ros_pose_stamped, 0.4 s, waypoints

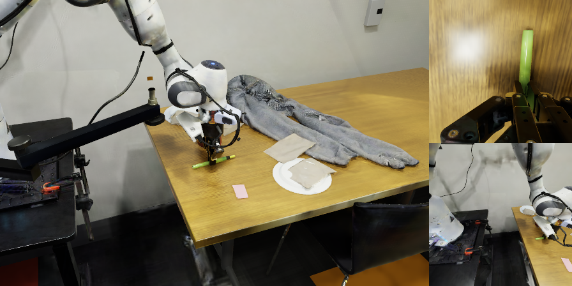R 625 -21 15, 0 1 -100, -11 99 1, 12. Camera 281 -1011 779, 28 79 -55, 95 -33 1
pose: {position: {x: 0.6249, y: -0.0211, z: 0.0147}, orientation: {x: -0.054, y: 0.999, z: 0.004, w: 0.000}}
gripper: {position: 0.0119}

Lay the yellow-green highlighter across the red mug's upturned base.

pose: {position: {x: 0.6223, y: -0.0214, z: 0.0693}, orientation: {x: -0.054, y: 0.999, z: 0.002, w: -0.005}}
gripper: {position: 0.0004}
